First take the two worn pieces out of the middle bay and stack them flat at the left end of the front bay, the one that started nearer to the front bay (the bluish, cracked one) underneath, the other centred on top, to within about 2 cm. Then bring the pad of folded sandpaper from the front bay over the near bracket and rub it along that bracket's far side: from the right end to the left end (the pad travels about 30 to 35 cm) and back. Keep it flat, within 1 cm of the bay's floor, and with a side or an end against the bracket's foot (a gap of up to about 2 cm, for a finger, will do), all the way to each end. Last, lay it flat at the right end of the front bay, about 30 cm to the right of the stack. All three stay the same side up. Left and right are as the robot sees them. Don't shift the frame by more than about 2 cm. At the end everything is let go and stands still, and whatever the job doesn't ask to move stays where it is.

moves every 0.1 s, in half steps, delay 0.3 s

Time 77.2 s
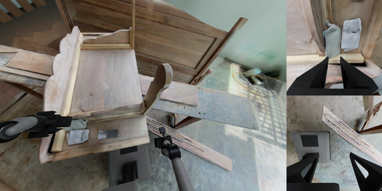C566 R557693235498598518599499515089e560596161 L408621260505600501509500400033e386519190

L495502509
L493504507
L491504509
L493502507
hold
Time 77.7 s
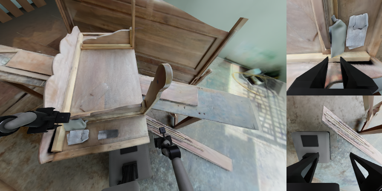C566 R557693235498598518599499515089e560596161 L405622263505600500509500400033e385520192

hold
L503502496
hold
hold
hold
hold
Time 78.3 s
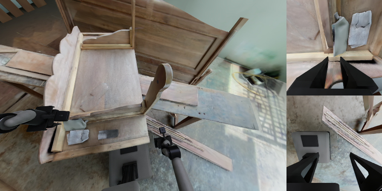C566 R557693235498598518599499515089e560596161 L405622264505600500509500400033e385521192

L502504498
L505510495
L507512495500498502500
L505512495
L505512495
L505514493502498500500
L505510497
L504510499
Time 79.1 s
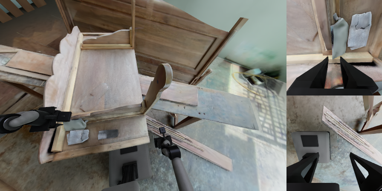C566 R557693235498598518599499515089e560596161 L406624263505600499509499400033e385522193

L502512498
L503516496
L501510490
L500504488
L496496487
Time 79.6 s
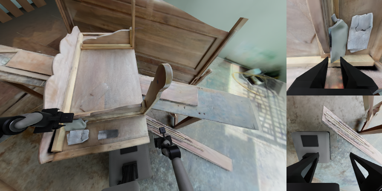C566 R557693235498598518599499515089e560596161 L407628263506600500510499400033e385523193

L496490487
L492488487
L491490491
L491488495
L493488491
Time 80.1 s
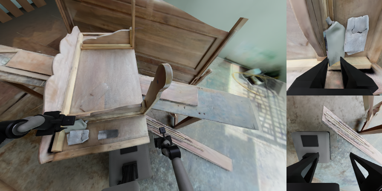C566 R557693235498598518599499515089e560596161 L409629259507600498509498400033e385523192

L496488487
L496488487
L493490493
L497490495502498502500
L501492494502498500500
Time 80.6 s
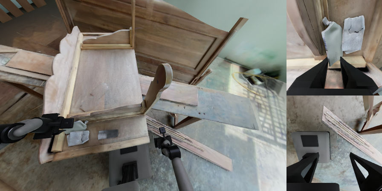C566 R557693235498598518599499515089e560596161 L409627256507600498509498400033e385521190

L505492491503498496500
L506492489
L501494492
L507496497
L508496499
